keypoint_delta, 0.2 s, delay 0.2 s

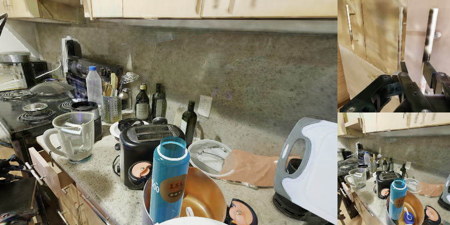R -589 593 555, 47 73 50, 43 -69 59, 30. Camera 658, 4 39 92, 100 -9 0

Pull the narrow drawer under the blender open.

R499492499500499500500499500
